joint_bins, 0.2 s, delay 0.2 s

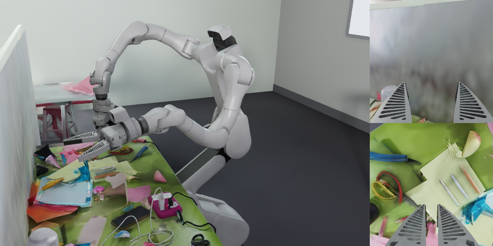R joints 48 -18 -146 -82 28 13 52, 403 -131 105, 3 -2 -100, 57 82 0, 27. L joints 55 2 -14 -116 -3 48 -1, 609 391 329, 98 19 -11, 20 -98 8, 119. Base. Camera 741 1530 821, -40 -85 -34, -91 42 0

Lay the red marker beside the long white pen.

131 123 125 123 143 104 128 61 128 128 128 128 128 128 128 252 128 128 128
